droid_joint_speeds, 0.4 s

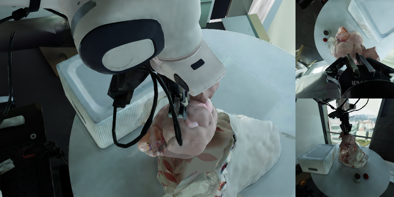R joints -6 -2 7 -118 -6 125 30, 586 -7 354, 17 -9 -98, 44 90 -1, 30. Camera 435 -264 890, 13 48 -86, 96 -26 0

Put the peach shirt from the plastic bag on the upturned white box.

[0.01, 0.01, 0.00, 0.04, 0.00, -0.04, 0.02, 1.00]
